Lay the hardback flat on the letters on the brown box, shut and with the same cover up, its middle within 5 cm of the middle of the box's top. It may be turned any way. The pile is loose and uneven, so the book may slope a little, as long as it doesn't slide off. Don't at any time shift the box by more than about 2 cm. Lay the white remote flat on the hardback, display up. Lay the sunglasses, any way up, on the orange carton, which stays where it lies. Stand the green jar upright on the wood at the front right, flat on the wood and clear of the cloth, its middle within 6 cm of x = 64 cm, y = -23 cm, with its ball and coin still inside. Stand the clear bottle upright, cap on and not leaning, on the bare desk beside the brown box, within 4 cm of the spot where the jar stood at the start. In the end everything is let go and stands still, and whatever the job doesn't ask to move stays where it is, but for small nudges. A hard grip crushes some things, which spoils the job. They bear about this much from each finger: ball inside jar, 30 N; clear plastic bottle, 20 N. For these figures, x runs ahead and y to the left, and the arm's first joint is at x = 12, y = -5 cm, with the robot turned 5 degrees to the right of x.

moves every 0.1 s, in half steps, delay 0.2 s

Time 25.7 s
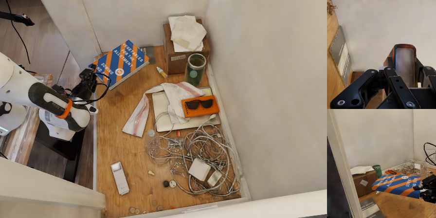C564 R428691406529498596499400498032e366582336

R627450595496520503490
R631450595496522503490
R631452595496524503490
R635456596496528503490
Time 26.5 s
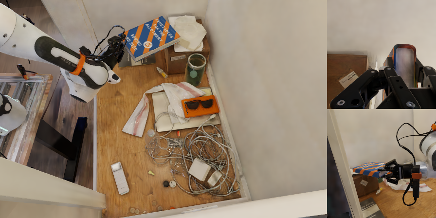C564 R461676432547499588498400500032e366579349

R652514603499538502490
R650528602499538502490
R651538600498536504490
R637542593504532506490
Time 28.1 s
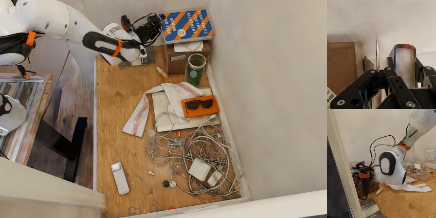C564 R502680461574495567504401489032e388604364

R506526510
R506528510
R506528510497502505490
R505526507
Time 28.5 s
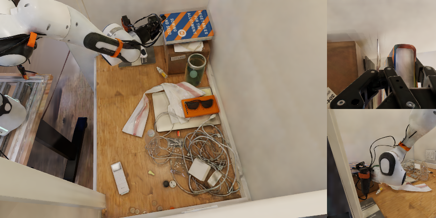C564 R502681461574495567504401489032e388605363

R506520505
R504514502
R502510501
R498508499
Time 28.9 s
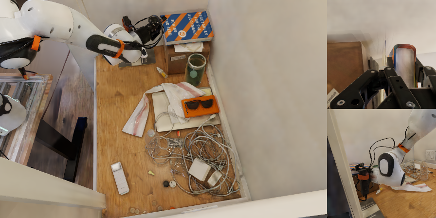C564 R503683462574496567504401490032e389607363

R496506498
R496506498
R496508498
R496508498
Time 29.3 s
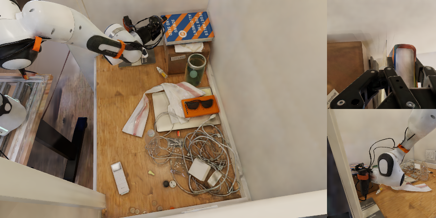C564 R504683462575497566505401490032e390607363

R496506498
R496506500
R496506500
R496506500
R496506500499498502532
R496506500499498502532
R496506500499498502532
R496502500500498500523
R497500501498498499514
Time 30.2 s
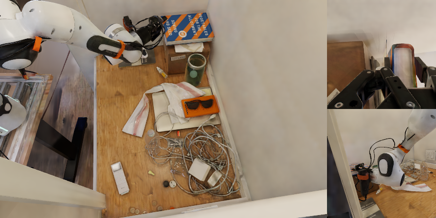C564 R503684462575497567506401490054e390607363

R498500499499500497505
hold
hold
hold
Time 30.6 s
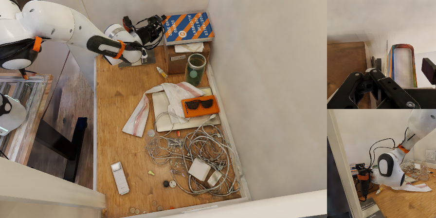C564 R503684462575497567506401490064e390607363

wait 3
R499496502
R490496497
R483498494
R470498484
R459496474
R447492459497498501500e479456458
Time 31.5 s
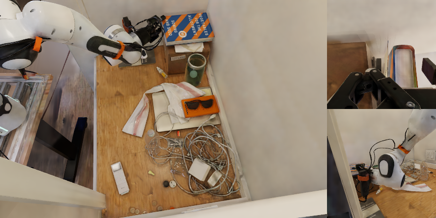C564 R501685462574497567505401489064e389606362

R435490446495496502500e472446450
R422494424484490501500
R410500409474482498500
R408510381462476499500
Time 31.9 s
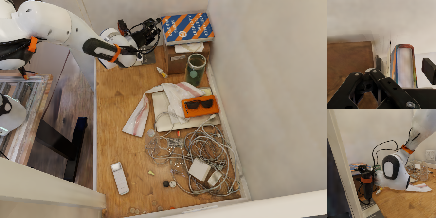C564 R495687457573499568506400492064e387602359

R411520362453472503500
R422532341450476510500
R434536331449480516500
R443538331453488521500
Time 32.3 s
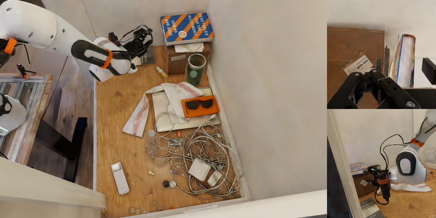C564 R484692439564513576504401514064e381593351

R449540332455492526500
R453542334458500530500
R455544333461504532500
R458542332465510534500
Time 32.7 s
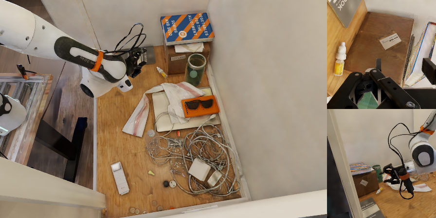C564 R477701410556540573514409539064e372584346

R461542331466514536500e459468497
R462542330466520536500e464472500
R464540331467524537500
R464538333467526537504
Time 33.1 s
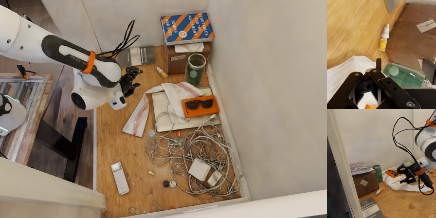C564 R471709384551561561532421552064e368581344

R463536335468530535500
R464534333466534534500
R465534331466536534500
R465534331466538532500
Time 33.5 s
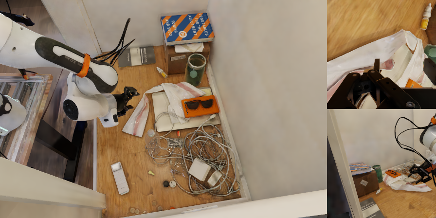C564 R465717358545578543553438557068e366580343

R467532332465540529500
R468530335461542527500
R470530336459542526500
R473528342457542523500
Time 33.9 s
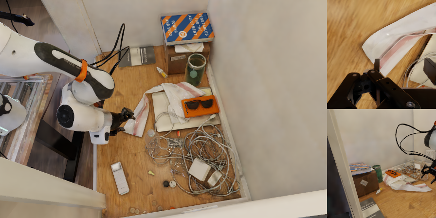C564 R459722334538589524571455555068e366580343

R475528348453542521500
R480524359449538516500
R484518370445532515500
R492508393443526511500
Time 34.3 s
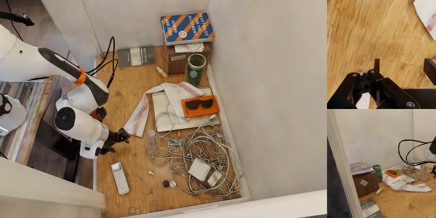C564 R451726308525597495587480544068e369582351

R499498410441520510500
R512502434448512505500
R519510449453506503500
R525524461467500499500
